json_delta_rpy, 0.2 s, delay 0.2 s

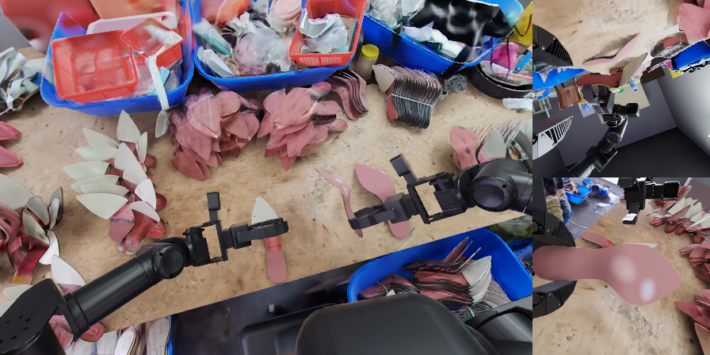R 308 -200 123, 7 76 -64, 41 -61 -67, 48. L 331 -4 164, 0 -100 0, -38 -1 92, 69. Camera 159 80 856, 41 -9 -91, -22 -97 -1

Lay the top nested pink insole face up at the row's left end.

{"right": {"position": {"x": -3.7, "y": 38.0, "z": 8.1}, "rotation": {"roll": 10.6, "pitch": 0.8, "yaw": 2.0}, "grip": 0.36}}
